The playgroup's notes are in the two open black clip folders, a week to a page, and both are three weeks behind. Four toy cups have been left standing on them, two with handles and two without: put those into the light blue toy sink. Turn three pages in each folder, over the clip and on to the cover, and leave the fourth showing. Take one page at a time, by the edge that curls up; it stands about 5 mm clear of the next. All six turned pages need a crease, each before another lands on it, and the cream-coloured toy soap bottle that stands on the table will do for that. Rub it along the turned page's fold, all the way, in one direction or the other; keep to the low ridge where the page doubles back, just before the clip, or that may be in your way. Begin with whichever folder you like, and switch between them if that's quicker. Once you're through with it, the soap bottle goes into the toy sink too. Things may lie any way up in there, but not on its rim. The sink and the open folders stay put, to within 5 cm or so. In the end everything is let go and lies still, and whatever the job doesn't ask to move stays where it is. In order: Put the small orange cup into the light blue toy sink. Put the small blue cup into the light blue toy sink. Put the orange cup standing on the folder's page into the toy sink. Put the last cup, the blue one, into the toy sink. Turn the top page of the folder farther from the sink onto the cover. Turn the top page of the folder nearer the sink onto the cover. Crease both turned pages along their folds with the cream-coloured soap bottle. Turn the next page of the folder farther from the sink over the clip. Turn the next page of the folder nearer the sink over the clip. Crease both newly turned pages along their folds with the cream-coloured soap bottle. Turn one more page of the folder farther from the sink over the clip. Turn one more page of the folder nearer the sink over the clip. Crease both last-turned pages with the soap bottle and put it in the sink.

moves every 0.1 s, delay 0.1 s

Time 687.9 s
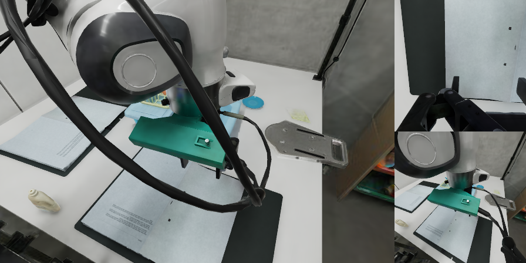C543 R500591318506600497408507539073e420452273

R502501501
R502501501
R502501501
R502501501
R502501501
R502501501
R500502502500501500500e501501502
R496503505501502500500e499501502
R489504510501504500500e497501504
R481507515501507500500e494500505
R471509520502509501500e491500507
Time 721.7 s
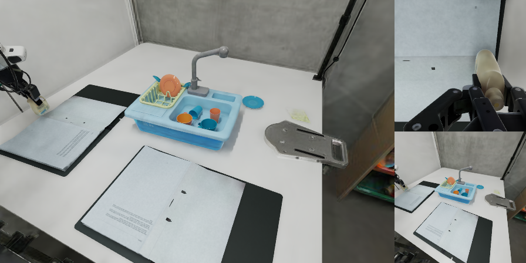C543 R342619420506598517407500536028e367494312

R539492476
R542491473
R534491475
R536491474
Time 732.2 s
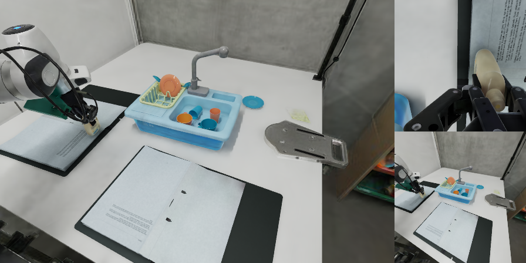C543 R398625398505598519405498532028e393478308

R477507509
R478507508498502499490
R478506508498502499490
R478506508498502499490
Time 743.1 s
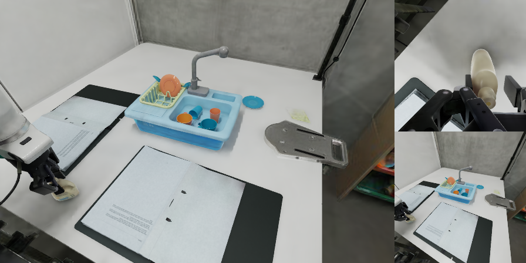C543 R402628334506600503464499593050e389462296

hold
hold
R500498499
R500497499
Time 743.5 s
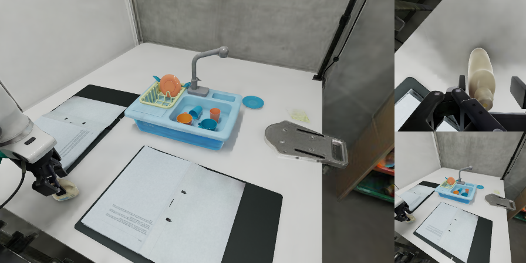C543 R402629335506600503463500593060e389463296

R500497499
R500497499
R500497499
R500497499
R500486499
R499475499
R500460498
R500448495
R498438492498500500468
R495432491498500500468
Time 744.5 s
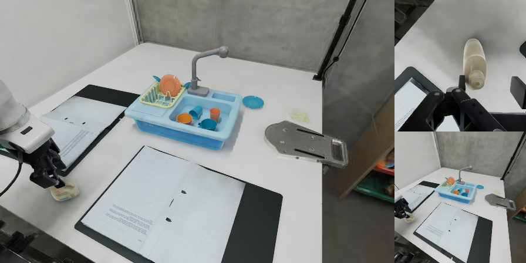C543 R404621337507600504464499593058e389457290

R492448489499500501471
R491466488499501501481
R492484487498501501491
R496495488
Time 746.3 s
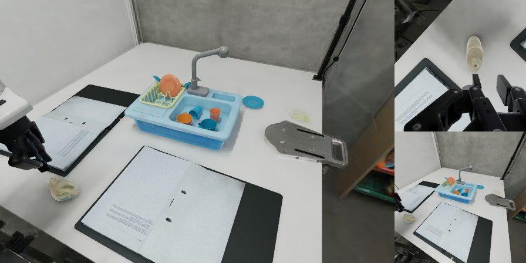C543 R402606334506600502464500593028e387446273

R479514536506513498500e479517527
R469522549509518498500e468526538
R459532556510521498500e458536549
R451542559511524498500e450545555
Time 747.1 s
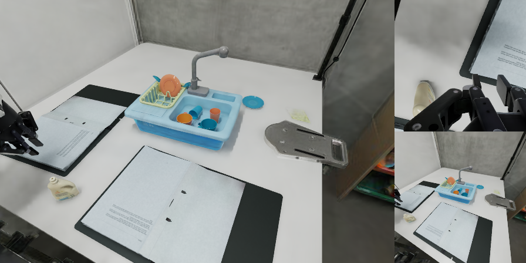C543 R378615356508598516501484599028e370458287

R441560531511524504500e449563534
R449556524509521504500e456559527
R460548518508517504500e465551521
R474538514506513503500e476540516
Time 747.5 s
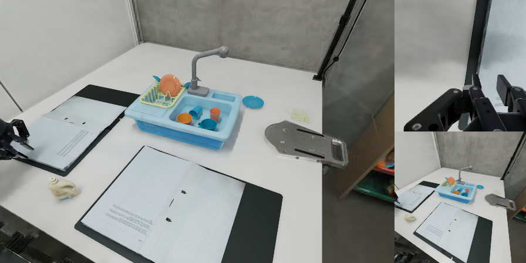C543 R360627362508597523524476594028e357471294

R486527510504508501500e486529512
R495519508503505500500
R500514506502503500500
R502512505
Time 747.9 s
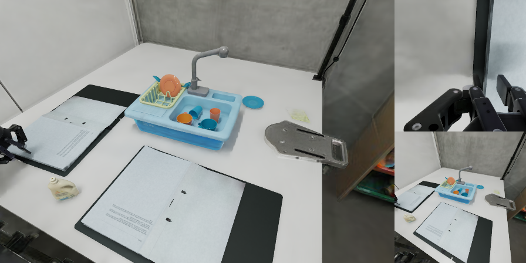C543 R355633364508597525532474591028e352477296

R501511505
R501511504
R501511504
R501510503
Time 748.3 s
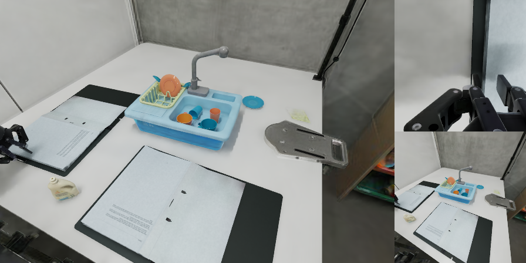C543 R355633365509596525533473591028e352478296

R500507502
R499503501
hold
R498498499
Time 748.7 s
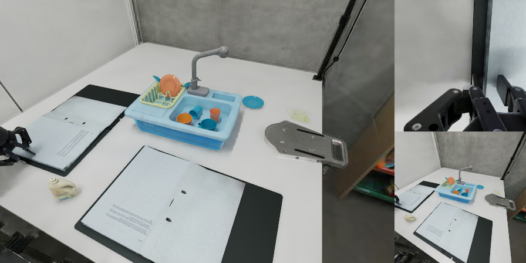C543 R356636366509596526533472590028e351481297

R498497499
R499497498
R500497498
R500497498
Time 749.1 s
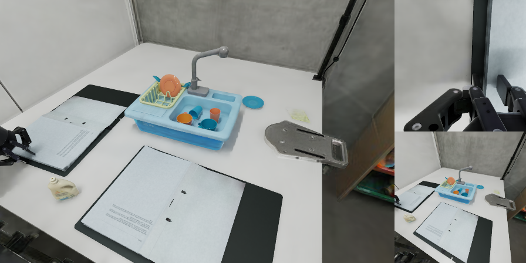C543 R355636366509596526533472590028e352481298

R500497498
R500497498
R500497498
R500497498
R501498498
R501499497
R502499497
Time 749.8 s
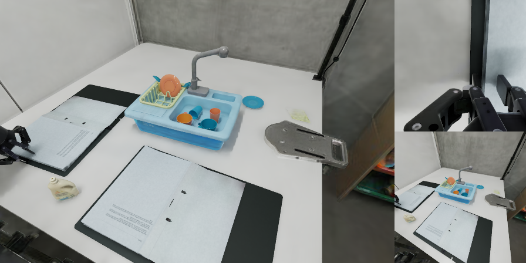C543 R355636366509596526533472590028e352480298

R502500497
R501500498
hold
hold
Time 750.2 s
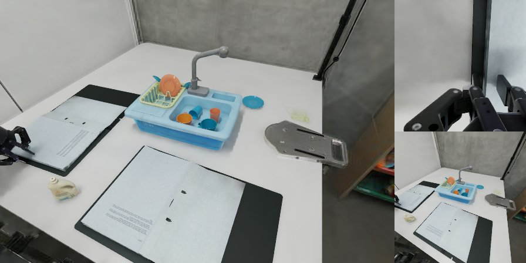C543 R355636365509596526533473590028e352480297

hold
R500499503
R501499506
R501499507
R502500508
R502501508
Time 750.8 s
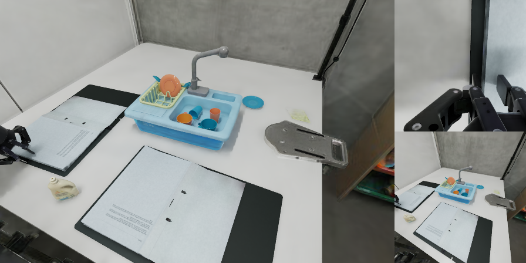C543 R356635366509596526533472590028e352480297

R501501509
R501502510
R500502511
R500502510
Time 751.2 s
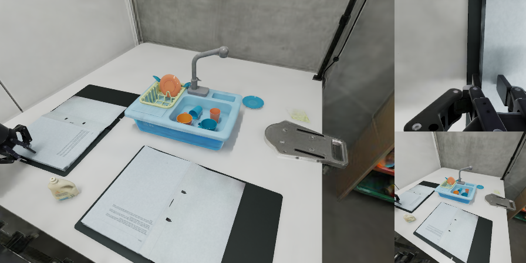C543 R356635367508596526533473590028e353479298

R500502508
R501499509
R501495510
R502490512
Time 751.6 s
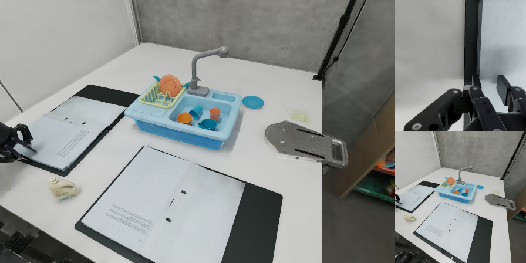C543 R356634368508596526533473590028e354479298

R503487513
R504483515
R505482517
R505481519500499499472
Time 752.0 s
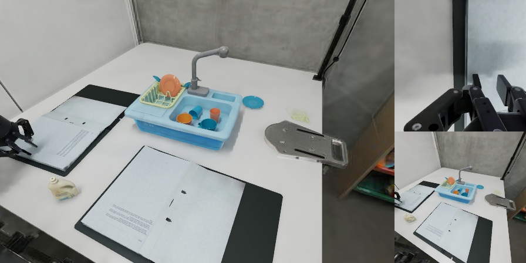C543 R357631371508596526533473590028e354477297

R505481519500499499472
R503487514500500499476
R501492509500500499485
R499498505500500499495
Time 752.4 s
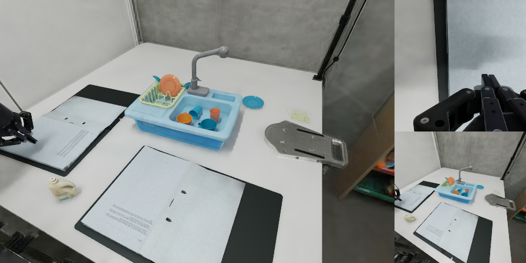C543 R359626375508596526533473590002e356474296

R498500503
R498501503
R498501503
R498501503
R499502503
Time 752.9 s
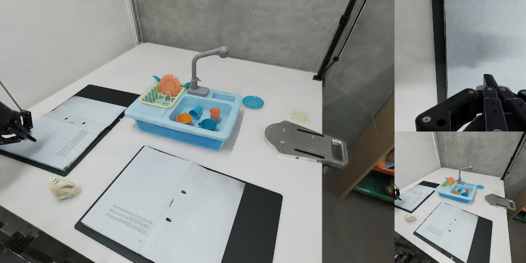C543 R359625376508596526533473591000e356474295

R500502502
R501503501
R501503501
R501503501
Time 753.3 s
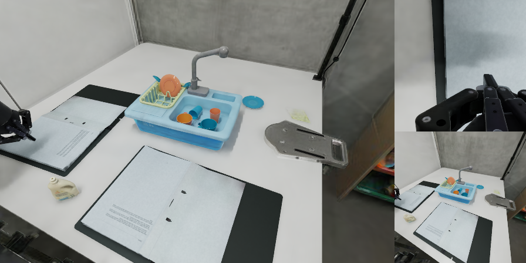C543 R359624376509596526532473591000e355474295

R500503501
R500502501
hold
hold
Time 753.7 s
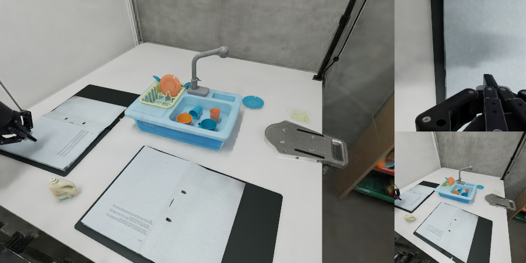C543 R359625376509596526532473591000e355474295

hold
hold
R497502493500500500528
R495504486500500500528
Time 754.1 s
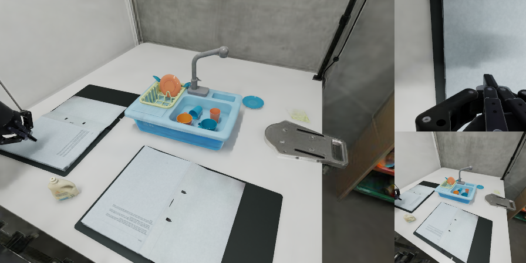C543 R359625376509596526533473591002e355475295

R493506479500500500524
R492507473501500500515
R492507472501500501506
R493508472
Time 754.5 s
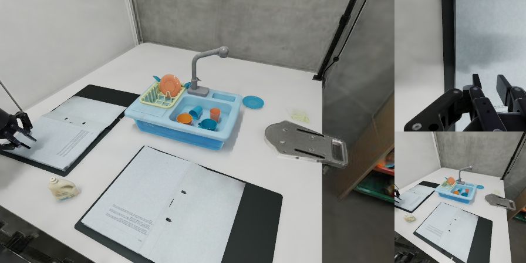C543 R357627372509596525532473591027e353475295

R496505479
R499506485
R500508489
R501506492
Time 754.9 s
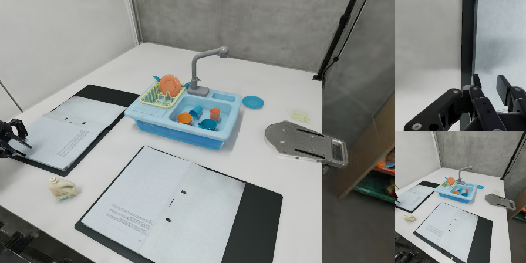C543 R355630368509596525532473591027e352476294

R501508493
R501508495
R501508496
R500509497
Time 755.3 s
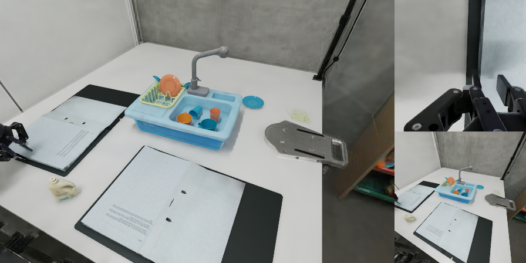C543 R355633366510596525532473591027e351478295

R500509498
R500510500
R499507501
R499505502
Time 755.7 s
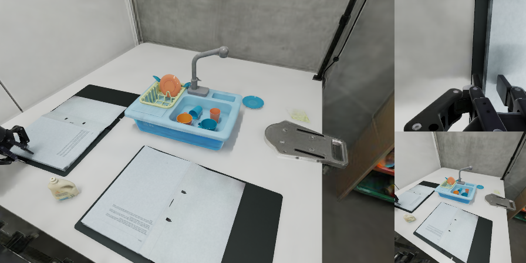C543 R355635365510596525532473591027e351479296

R499502502
R499501502
R499500502
R498500501
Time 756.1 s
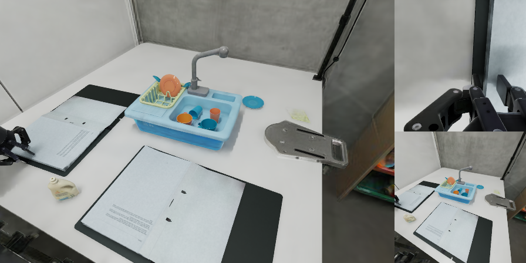C543 R355636365510596525532473591027e351480297

hold
hold
hold
hold
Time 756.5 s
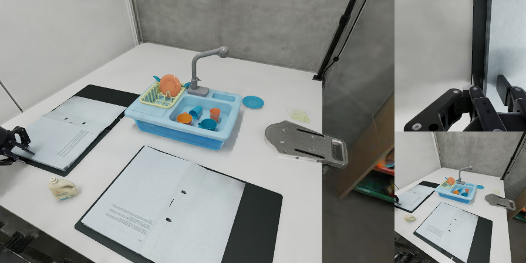C543 R355636366508596526534473590027e352480298

hold
hold
hold
hold
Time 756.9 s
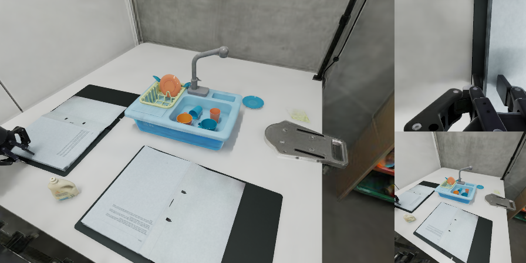C543 R355636366508596526533473590027e352480298

R502499503
R502499506
R503499508
R504500508
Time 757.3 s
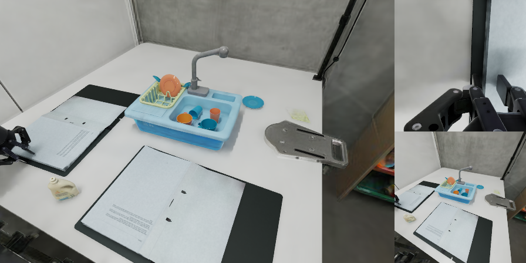C543 R355636366508596526533472590027e353480298

R504501507
R504502506
R503502505
R502502505
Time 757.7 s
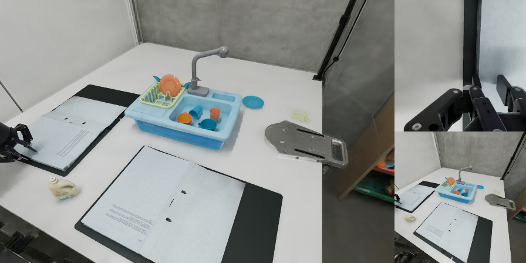C543 R356635368508596527533472590027e353480298

R502503503
R502503502
R502498504
R503494506
R504490509
R505485511
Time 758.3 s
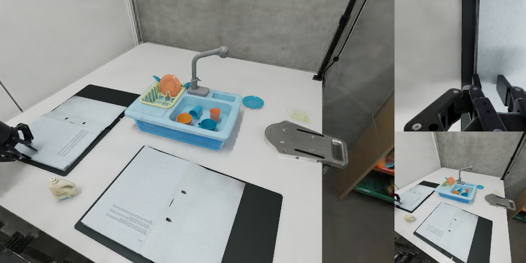C543 R356635369508596527533472590028e353480299

R507480514
R507476516
R508473517498500499472
R508473516498500499472
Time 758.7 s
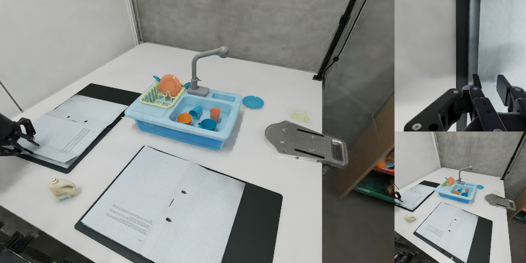C543 R357632374508596528533471590026e354479298

R505479509498500499476
R502486502498499499485
R499492497497499499495
R499495495497499499500
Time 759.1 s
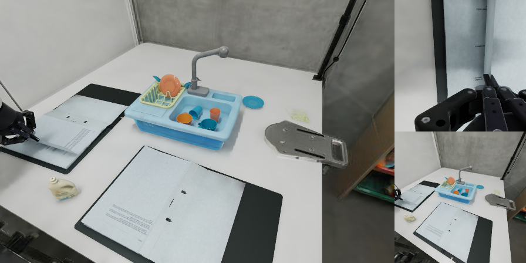C543 R359627378508596528534471590002e356476297

R499495495497499499500
R499495495
R499495495
R499496495
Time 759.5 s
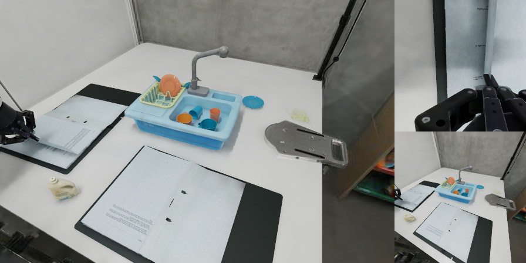C543 R359626378508596527532472590001e356476297

R499498495
R499500495
R500500496
R500500496
